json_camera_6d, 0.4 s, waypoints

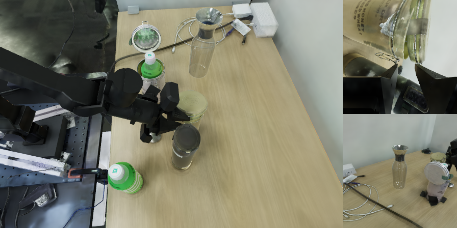R 31 22 492, 90 25 36, 44 -59 -68, 31. Camera 616, 1 -46 -89
{"arm": {"position": [0.031, 0.022, 0.492], "rotation": [-0.047, -0.769, 0.637, 0.436, -0.590, -0.680], "gripper": 0.031}}

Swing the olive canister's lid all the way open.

{"arm": {"position": [0.032, -0.015, 0.469], "rotation": [-0.026, -0.770, 0.637, 0.438, -0.582, -0.686], "gripper": 0.030}}
